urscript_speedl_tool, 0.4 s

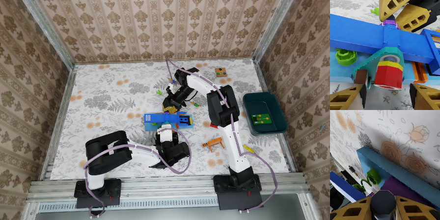R -14 874 494, -65 67 -37, 71 70 2, 21. L -12 886 381, -1 43 90, 99 -12 7, 47. Camera 939, -2 87 49, 100 2 0

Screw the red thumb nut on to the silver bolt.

speedl(in_tool([0.001, 0.000, 0.000, 0.00, 0.00, 0.00]), a=5) # right
rq_move(204) # right
speedl(in_tool([0.003, -0.006, 0.002, -0.17, -0.01, -0.35]), a=5) # left
rq_move(149) # left
